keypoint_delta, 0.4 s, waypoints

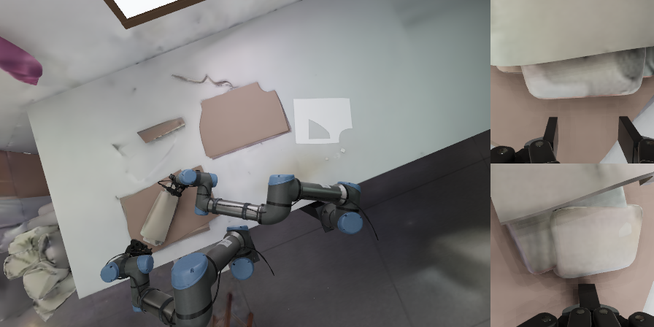R -423 1210 -15, -49 87 -11, -77 -37 52, 0. L -578 1171 -398, 0 100 0, 89 0 -45, 48. Camera 1238, 0 100 8, 100 0 0

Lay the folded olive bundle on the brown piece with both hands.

R500500500496499502503502497 L500505501498500502506501498
